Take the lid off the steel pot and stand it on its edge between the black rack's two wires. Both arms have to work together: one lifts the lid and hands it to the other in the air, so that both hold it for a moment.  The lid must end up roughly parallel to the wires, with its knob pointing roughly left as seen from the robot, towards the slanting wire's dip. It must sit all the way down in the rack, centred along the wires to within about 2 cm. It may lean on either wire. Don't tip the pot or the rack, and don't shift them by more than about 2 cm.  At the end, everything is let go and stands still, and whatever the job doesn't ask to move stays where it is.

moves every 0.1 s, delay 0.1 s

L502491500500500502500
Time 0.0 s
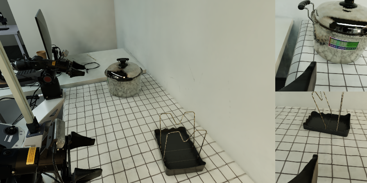C533 R472600316588534534537496407101 L424598454592529526530491405101

L504482501500500505500
L513468503500501509500
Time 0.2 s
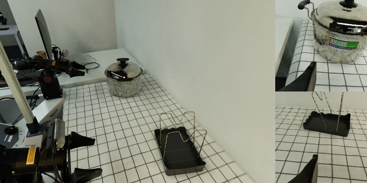C533 R472600316588534534537496407101 L424598454592530526530491405101

L520458504500501511500
L530458506500502513500
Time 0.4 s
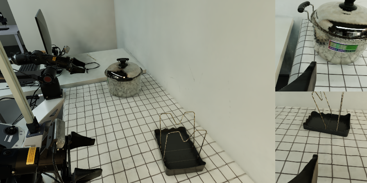C533 R472600316588534534537496407101 L425594454590534526530493405101

L537462507500503514500
L541473506500503514500
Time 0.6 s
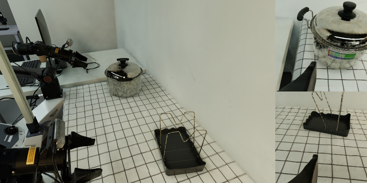C533 R472600316588534534537496407101 L431585456587542525530495405101

L541481504500504512500
L534489503500504509500
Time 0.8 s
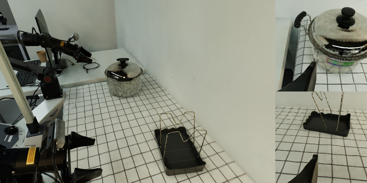C533 R472600316588534534537496407101 L438580457584549524528497404101

L529494502500503508500
L526497500499504507500
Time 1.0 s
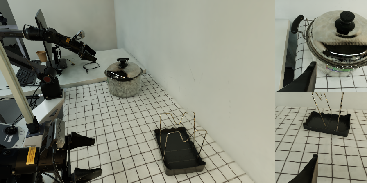C533 R472600316588534534537496407101 L443579457582553522527499404101

L523499500499503506500
L519499499500503504500
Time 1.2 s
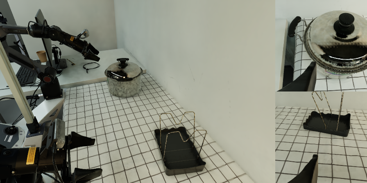C533 R472600316588534534537496407101 L447578457580557520525500403101

L516499499499502503500
L513499499
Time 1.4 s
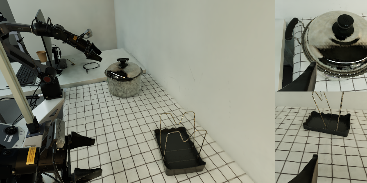C533 R472600316588534534537496407101 L450579458579559519524501403101

L512499499499501502500
L511499499
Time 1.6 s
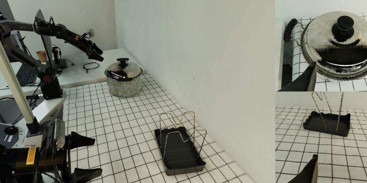C533 R472600316588534534537496407101 L452579458578560519523501403101

L511499499500501502500
L511500499
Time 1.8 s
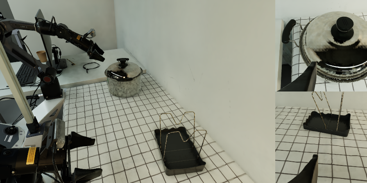C533 R472600316588534534537496407101 L453579457577561518523501403101

L508499499
L505499500
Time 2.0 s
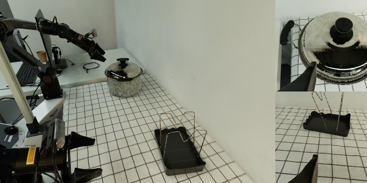C533 R472600316588534534537496407101 L455579457577562518522501402101

L503498500
L503497500
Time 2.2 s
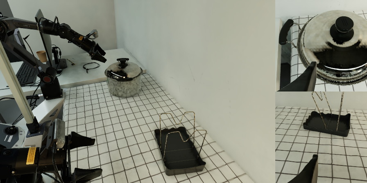C533 R472600316588534534537496407101 L455580457576563518522501402101

L503497500
L503497500
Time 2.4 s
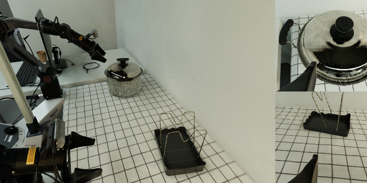C533 R472600316588534534537496407101 L455580457576563518522501402101

L502498500
hold
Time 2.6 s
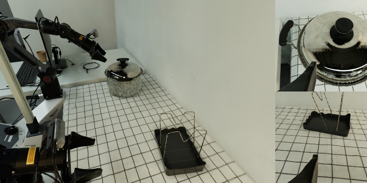C533 R472600316588534534537496407101 L456580457576562518522501402101

hold
hold
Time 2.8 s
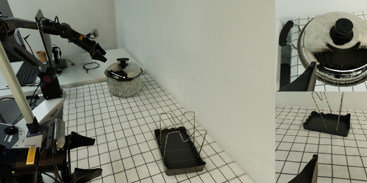C533 R472600316588534534537496407101 L456580457576562518522501402101

L509502501500501501465
L517504502499501502465
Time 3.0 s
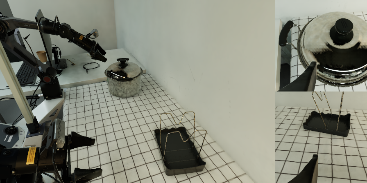C533 R472600316588534534537496407101 L456579457576562518522501402094

L529506505499501503479
L536509506499501503500
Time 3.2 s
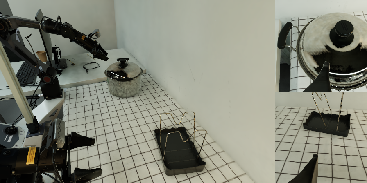C533 R472600316588534534537496407101 L458580458575563518522501402069

L532507505
L529506505500500501500
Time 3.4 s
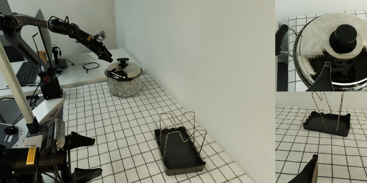C533 R472600316588534534537496407101 L465583459573567516521501402066

L526505504499500502500
L524505504
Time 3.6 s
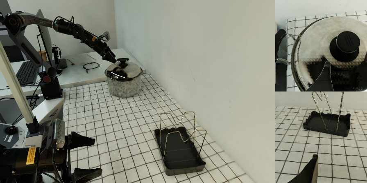C533 R472600316588534534537496407101 L469584460572568516521501402066

L518504503500500501500
L514504503500500501500
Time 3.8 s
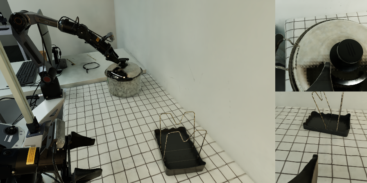C533 R472600316588534534537496407101 L473585460571569516521501402066

L512503502499500501500
L511502502
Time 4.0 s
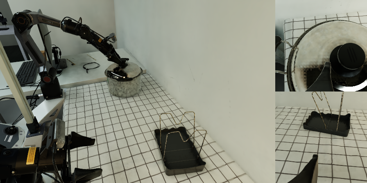C533 R472600316588534534537496407101 L475586460570570516521501402066

L509502502500501501500
L508503502
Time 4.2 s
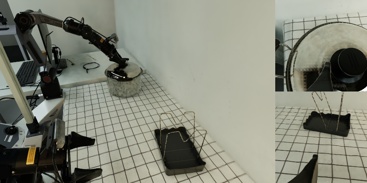C533 R472600316588534534537496407101 L477587461570570516521501402066

L505502501
L504502501
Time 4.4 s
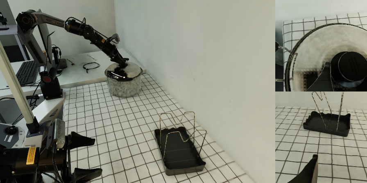C533 R472600316588534534537496407101 L479587461569571515520501402066

L505502501499500501500
L505500501499500501460
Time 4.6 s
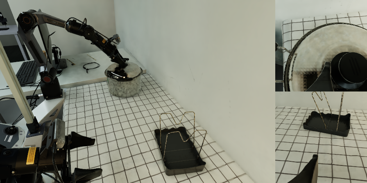C533 R472600316588534534537496407101 L479588461569571515520501402066

L503499500499500500460
L500500500499500500460
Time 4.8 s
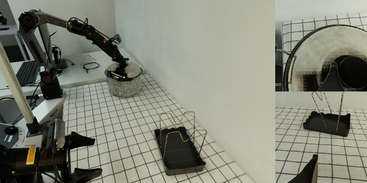C533 R472600316588534534537496407101 L480588461569571515521501402044

L499501499500500500464
L499501499500500500464
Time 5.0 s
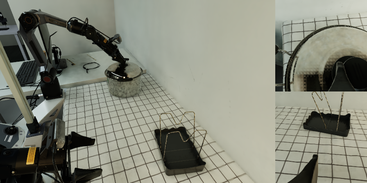C533 R472600316588534534537496407101 L480588462569571515521501402036

L499501499500500500464
hold
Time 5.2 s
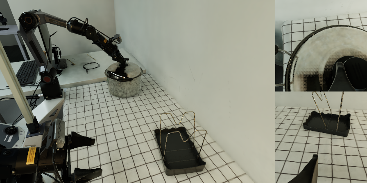C533 R472600316588534534537496407101 L480588462569571515521501402036

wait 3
R500497501502500502500 L500495499
R499494503503500503500 L502489500
R498487506507500507500 L503475497
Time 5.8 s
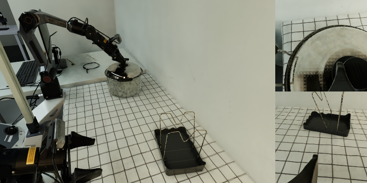C533 R472600316587534534537497407101 L480588461569571515521501402036

R498482509508500509500 L505461494499500500490
R498485509508500509500 L506462494
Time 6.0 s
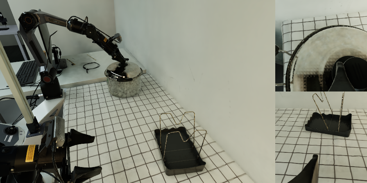C533 R472598317586536535537501407101 L480586461567573515520501402036

R498483512509500510500 L508459491492498498490
R498481514510500512500 L509457488486497497490
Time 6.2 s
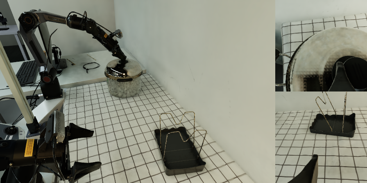C533 R471595319585538538538509408101 L481581459567573514520500402036

R499476517512499514500 L510459484481496497490
R499474520513499515500 L511463481478495497490
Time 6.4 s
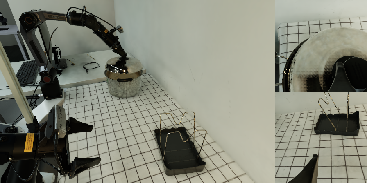C533 R471592321582541540537517409101 L483575457567574509521493403036

R500474522513498515500 L512468480477495498490
R500475523513498515500 L512470479476495499490
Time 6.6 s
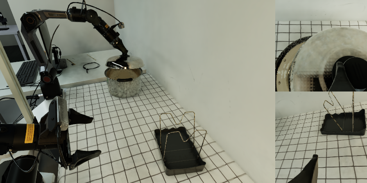C533 R471588323580543543536523410101 L484571454567574504523485404036

R501474525513498515500 L514471476476495498490
R501474526513498515500 L514471474476495498490
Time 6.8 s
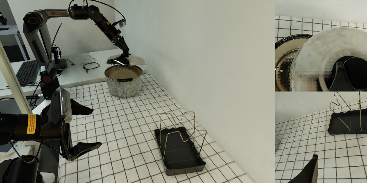C533 R471583328575546548535535413101 L486568450566575495527470408036

R503473526513498515500 L516473471476495498490
R505473526513499515500 L517474468476495498490
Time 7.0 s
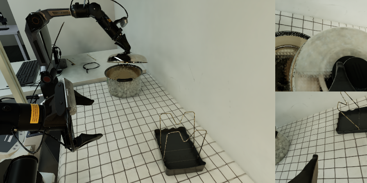C533 R471578332570548553533544416101 L489565446566574488530459414036

R509472524514501515500 L518475463476495497490
R511472522514501515500 L519476460476495497490
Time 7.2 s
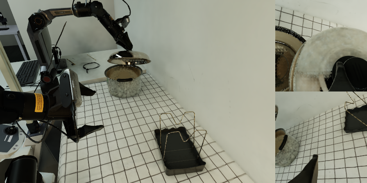C533 R472574336567549556530552420101 L491563441566572481533449421036

R514472520514502514500 L520478459477495497490
R517473517513503513500 L522478459477495497490
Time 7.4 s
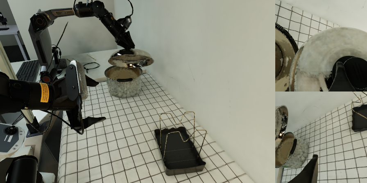C533 R474569339563549560524561424101 L494561434566570474535440428036

R513481512509502509500 L518480471483496496490
R516482509509503509500 L518481472484496496490
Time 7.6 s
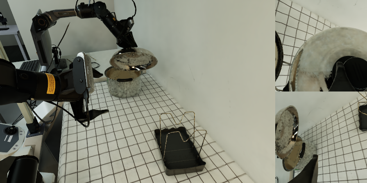C533 R477564342561549562519567429101 L497561427566568468538433437036

R519481508510503509500 L520481469484496495490
R517483507509503508500 L518481472486496495490
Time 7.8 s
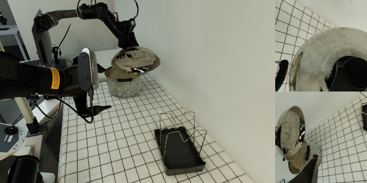C533 R479562343561548563515571432101 L499560423566566464539429442036

R518481507509502507500 L519482469485496495490
R521480506509502508500 L520483467484496495490
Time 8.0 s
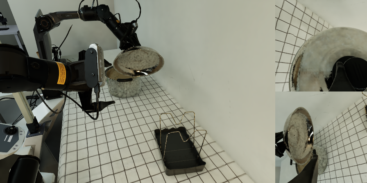C533 R482558344560547565510576435101 L501560418567563461540425448036

R520482504509503507500 L519483470485496495490
R521482503509503507500 L520484468485496496490
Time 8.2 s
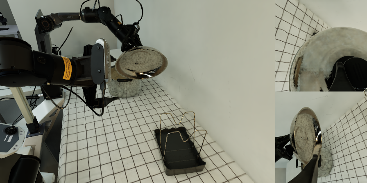C533 R485555345559546566506579439101 L504561412568560457541421454036

R523481502510503507500 L521484466484496496490
R522482502510503506500 L520483468485496495490
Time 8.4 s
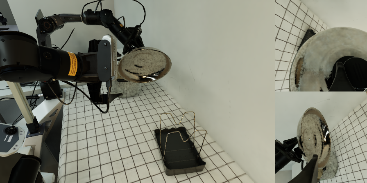C533 R487553345560545567504581442101 L506561408568558455542419459036

R523481501511502506500 L520484467485496495490
R525480500511502506500 L521485466485496495490
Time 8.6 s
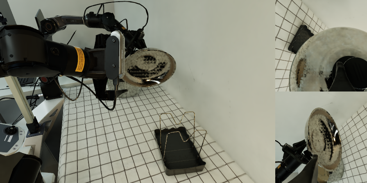C533 R492549345560543568499585447101 L510562400569554452543416467036

R524481500510502506500 L521485468486496495490
R521483499509501505500 L519485471487496496490
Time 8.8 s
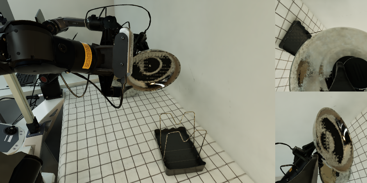C533 R495547345560541569497587451101 L512563396570552450543414471036

R518487499508501505500 L516484476489496496490
R514488499507500503500 L514483481490497495490
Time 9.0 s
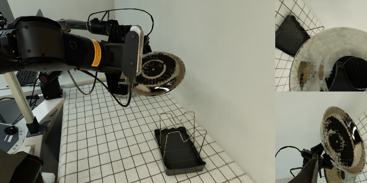C533 R500544345559539570492590457101 L515565389570549448544413478036

R512490500506500503500 L512481485491497495490
R510492500505500503500 L511481489492497495490
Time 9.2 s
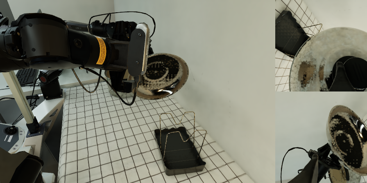C533 R502542345559537571491591460101 L517565385571547447545412482036

R509493500505500502500 L509480492493497495490
R508495500504500502500 L508480493494498495490
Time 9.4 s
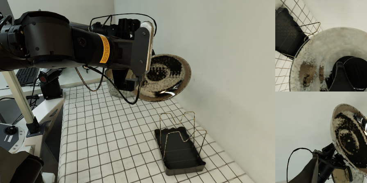C533 R504541344559536572490592462101 L518566383571545446544412484036

R507495500504500502500 L507480494494498495490
R506495500503499502500 L507481494495498496490
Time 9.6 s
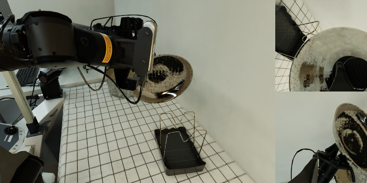C533 R505540344560535572489593464101 L519566382571544446544411486036

R506495500503499502500 L507481494495498496490
R505496500503499502500 L506481496495498496490
